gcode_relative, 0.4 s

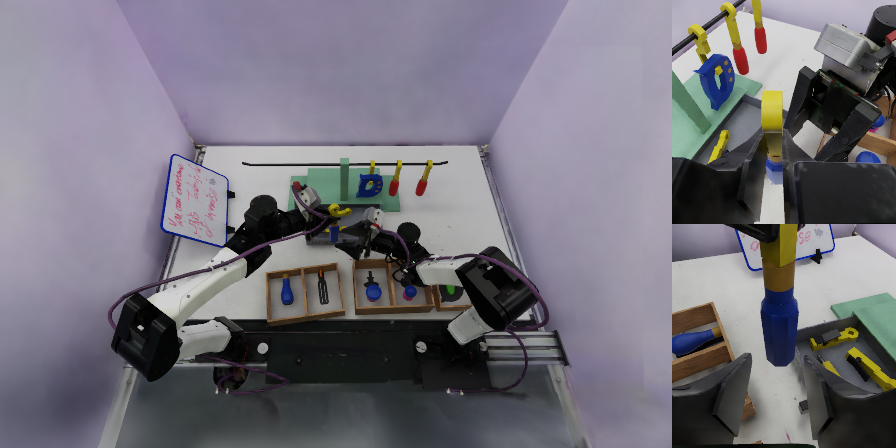R 272 -4 153, 33 94 -2, 94 -33 -1, 45. L 279 20 255, 43 -90 -11, -90 -43 0, 12. Camera -165 7 950, 52 1 -86, 0 -100 -1

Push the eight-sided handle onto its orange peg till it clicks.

T1 G91 G1 X3.8 Y7.7 Z0.0 A-0.3 B-0.1 C0.1 S41.5
T2 G91 G1 X-0.2 Y0.8 Z-1.9 A0.2 B0.1 C0.2 S0.0
